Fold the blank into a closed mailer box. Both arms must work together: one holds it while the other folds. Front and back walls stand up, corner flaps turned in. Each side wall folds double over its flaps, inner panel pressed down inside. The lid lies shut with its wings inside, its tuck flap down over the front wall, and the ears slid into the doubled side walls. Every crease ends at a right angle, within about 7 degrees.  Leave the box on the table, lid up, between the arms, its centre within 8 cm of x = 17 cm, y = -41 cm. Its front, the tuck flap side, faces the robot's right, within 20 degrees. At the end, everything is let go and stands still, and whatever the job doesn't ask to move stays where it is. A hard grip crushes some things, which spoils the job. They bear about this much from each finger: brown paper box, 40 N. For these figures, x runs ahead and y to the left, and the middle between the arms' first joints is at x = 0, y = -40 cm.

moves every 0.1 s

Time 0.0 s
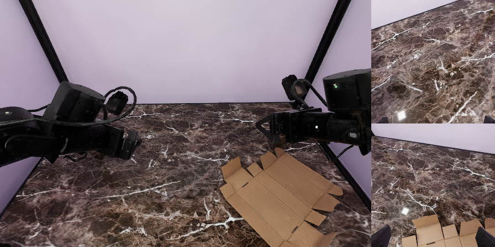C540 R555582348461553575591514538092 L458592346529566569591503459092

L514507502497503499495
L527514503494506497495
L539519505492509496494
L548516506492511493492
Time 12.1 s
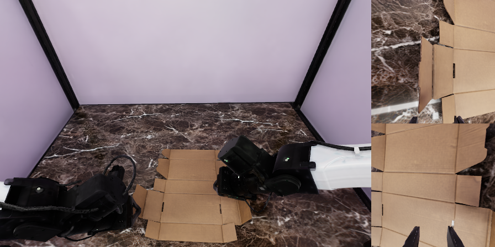C540 R523626326464584541592539499030 L464627310533584543594465497034

R486500498498502504492 L510498488493503502500
R486500498498502504492 L510498489493503502500
R487500498498502503492 L510497490493503502500
R487499498498502504492 L510496490493503502500
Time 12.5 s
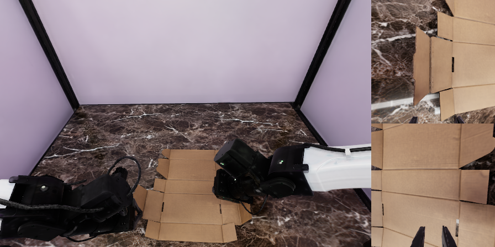C540 R521628325464585539591540497018 L465627308532586540594467496034

R488497499499501503492 L509497492494502501500
R490496500500501503493 L507498493495502500500
R492494501501500503494 L506498495496502500500
R492494501501500502495 L506498496497502500500
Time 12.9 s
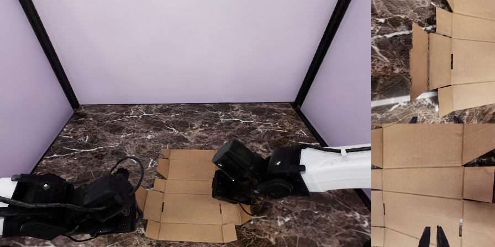C540 R520629325463585538591541495007 L466627307531587538595468497034

R493494501501500502495 L506498496497502500500
R494494501501500502495 L506497496497502500500
R495495501 L506497497497501499500
R497497501 L504498497
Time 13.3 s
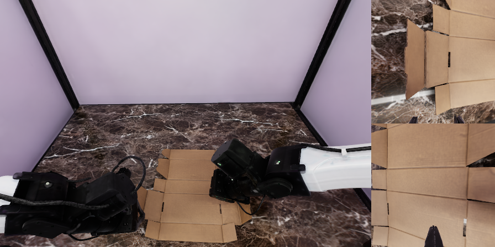C540 R519627325462584538590543496000 L467626306532588536594467496034

R498498501 L502500498
R499499501501500500506
hold
hold
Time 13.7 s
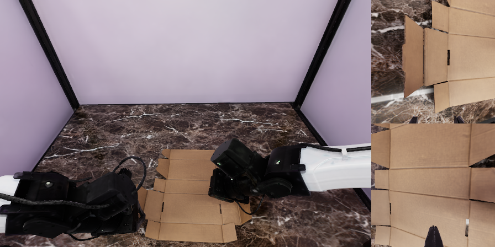C540 R518627325461584539590543496000 L467627305532588535594467497034

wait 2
R502515499500502502500 L501502500501500495500
R504530498500503504500 L501505498501500490500
R507542496500503505500 L502507497501500486500
R508541495500503503500 L501510496501500482500
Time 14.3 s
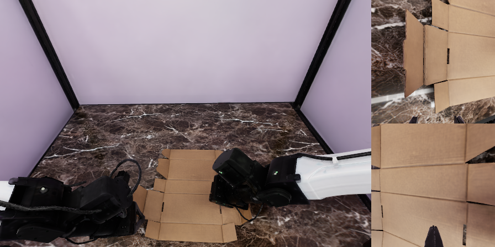C540 R519635324461583539589545494000 L467628304537586535592462496034

R503527498500502503500 L505510497502499477500
R497513501501501504500 L508510497502499474500
R498511501501501503500 L510509498502499472500
R503515499 L513505499502499470500
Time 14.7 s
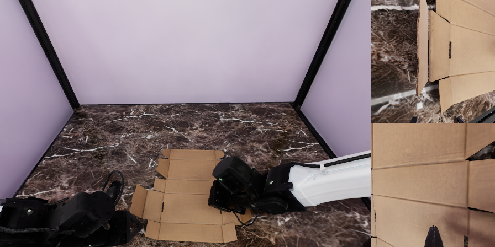C540 R518639325458581541587549494000 L466634302552578535584445496034

R507518497 L515502499503499469500
R508517496 L515503501503499475500
R508516496 L516503504503499482500
R507513496 L516500505502499487500
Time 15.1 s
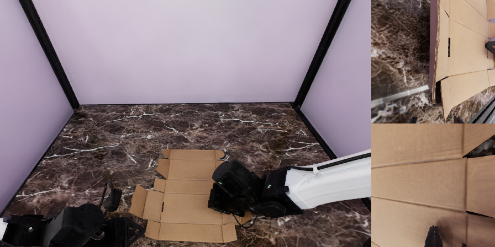C540 R518642325458581541587549494000 L469639301564568536574432497034

R507511496 L512500504502499490500
R507509496 L509498503502499492500
R508509496 L508498502502500494500
R509509495 L510498500502500496500
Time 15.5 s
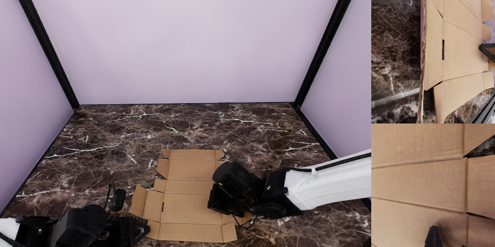C540 R518642325457580541587550494000 L472640302566565537571429497034

R508508495 L512497499501500496500
R508507496499500497500 L515492500502500496500
R508507496498500497500 L518487504502499495500
R508507496498499497500 L517483505502498496500
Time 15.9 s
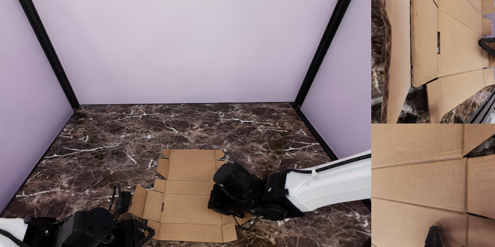C540 R518643325456579542586551494000 L475640301568565534570429497034

R508507496498499496500 L515482505503498496500
R507507496498499496500 L509486505503498497500
R507507496498500496500 L505491504502498499500
R507507496498500496500 L504493504502497500500
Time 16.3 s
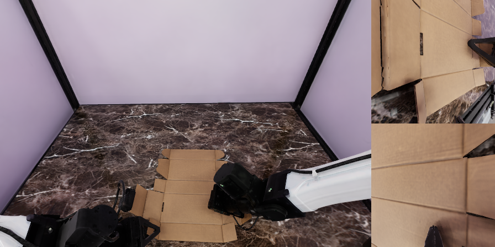C540 R518643325456579542586551494000 L479637301569564535569428496034

R507506496498500496500 L507492504502498499500
R506505497498500497500 L508492504502498499500
R506505497498500497500 L508495505502498499500
R506505497498500497500 L506496505502498500500
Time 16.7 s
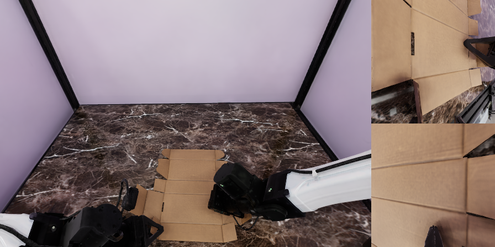C540 R518643325456579542586551494000 L481635300569564535569428496034

R506505497498500497500 L504496504502498499500
R506505497498500497500 L502495505502498499500
R505505497498500497500 L501496504502498499500
R505505497498500497500 L501496505503498499500
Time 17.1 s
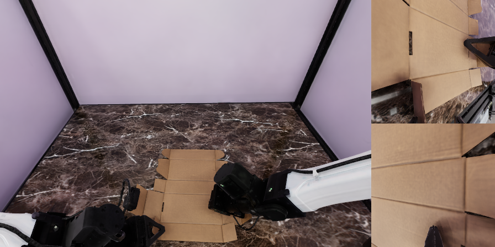C540 R518643325456580542586550494000 L482635300569564535569428497034

R504505497 L501496505503498499500
R504505498 L501496504502498499500
R504505498 L501496503
R504505498 L502497502
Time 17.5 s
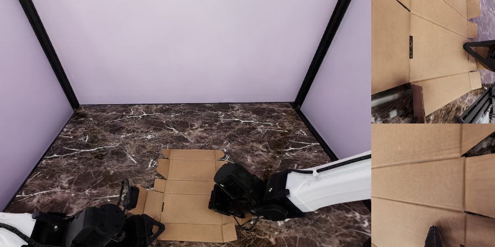C540 R518643325456580542586550494000 L482635301568563537569428497034

R504505498 L501498501
R504505497 L501498500
R504505497 L501498500
R504505497 L501498500
R504505498 L501498500
R504505498 L501498500
R504505498
R504505498
R504505498
R504505498
R504505498 L500501501505497505500
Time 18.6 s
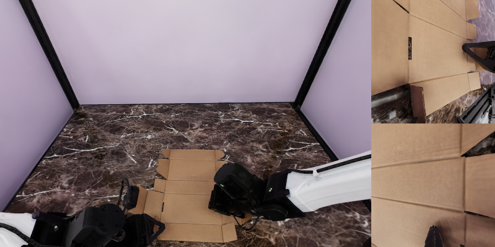C540 R518643325456580542586550494000 L482634302568563538569428496034

R503505497 L499504502509493511500
R503505497 L498507504513490518500
R504505497 L492514508514487523500
R504505498 L484519511516484527500
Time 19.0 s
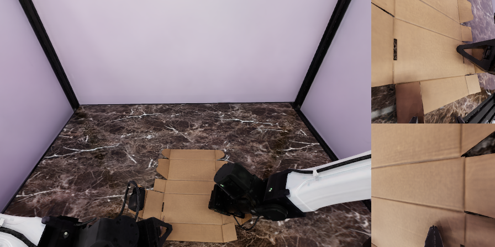C540 R518643325456580542586550494000 L486633301560564548575435492034

R504505498 L479520513517483528500
R504505498 L477519513517483529500
R504505498 L476518514518483529500
R504505498 L475516513518483529500
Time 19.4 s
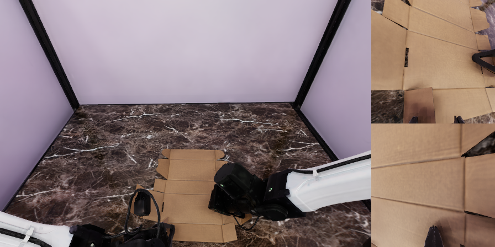C540 R518643325456580542586550494000 L487636302540566563588452495034

R504505498 L473515512519483529500
R504505497 L474511511516489530495
R503505497 L475507510513495532495
R504505497 L476503509510500533492
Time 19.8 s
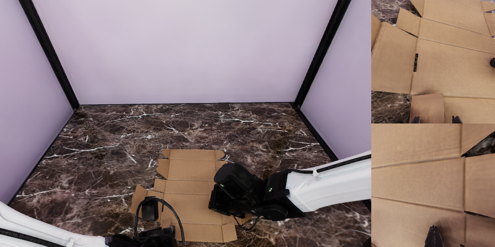C540 R518643325456580542586550494000 L487639304521565573596471498029

R504505498 L479502507508503534492
R504505498 L478504506507503529492
R504505498 L477505505506503524492
R504505498 L476505505505502518492
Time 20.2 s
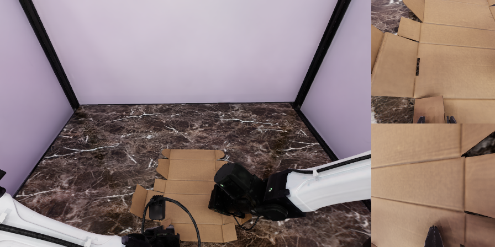C540 R518643325456580542586550494000 L486639304512566575599486496018

R504505498 L480503504505502515492
R504505498 L482503504504501513493
R503505497 L483503504504501512494
R503505497 L485504505503500510495
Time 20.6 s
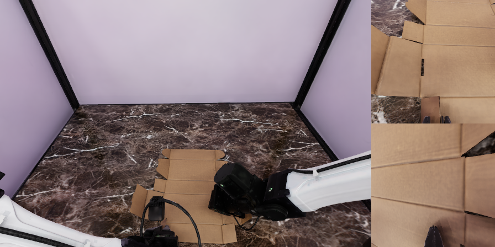C540 R518643325457580542586550494000 L484638304510564576599492494009

R503505498 L488504504502500508495
R503505498 L490505503501500506495
R503505498 L493506501499500504495
R502505498 L498508500
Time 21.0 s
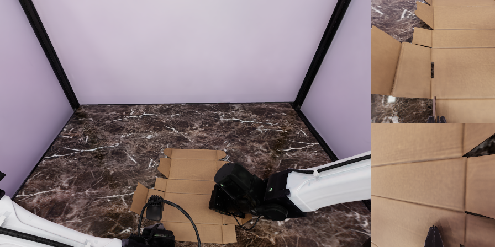C540 R518643325457580542587550494000 L481637305506562578600500493002

R502505498 L501508499497499499500
R502505498 L501508499497499498500
R502505498 L501508499497499498500
R502505497 L501506501490499499506
R502505497 L501505503482499499500
R502505498 L501504504475499500500
R501505498 L502503504469498499500
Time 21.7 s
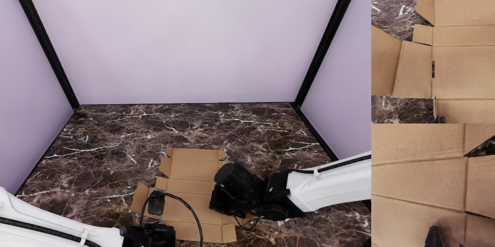C540 R519643325458580542587549494000 L481636307504569572600502492002

R501505497 L501505503467498499500
R501505497 L502506502467498499500
R501505497 L502506502467498498500
R501505497 L502507502467498498500
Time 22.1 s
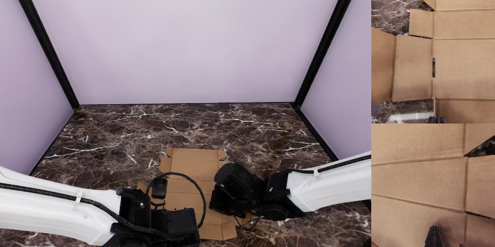C540 R519643325458580542587549494000 L481635309502586551600502493002

R501505497 L502508501467498498500
R501505497 L502508500468498499500
R501505497 L502509500469498499500
R501505497 L502510499469498500500
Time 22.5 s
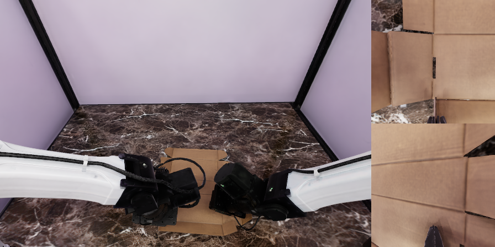C540 R519643325458580542587549494000 L481635311500597525600501494002

R501505497 L502511498469498500500
R501505497 L502511498469498500500
R501505497 L502511497469498500500
R501505497 L502512496470498500500
